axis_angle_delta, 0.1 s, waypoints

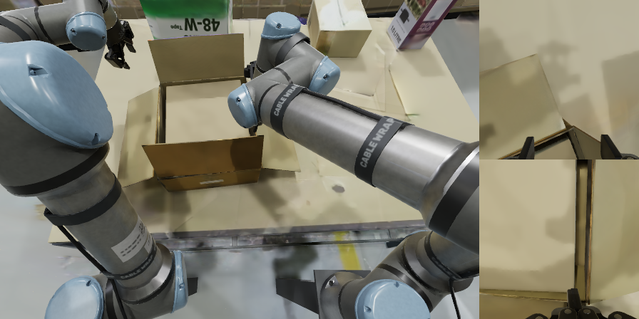R 478 -52 282, -15 11 -98, 13 -98 -13, 0. L 725 376 321, 23 2 -97, 95 -21 22, 64. Camera 64 -4 900, 44 0 -90, 1 -100 1

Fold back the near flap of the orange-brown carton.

right position: -1.1 1.2 1.1; rotation: 0.39 0.92 -0.01 0.9; gripper: 0.0
left position: 2.0 -0.4 1.5; rotation: -0.17 -0.07 0.98 7.4; gripper: 6.4
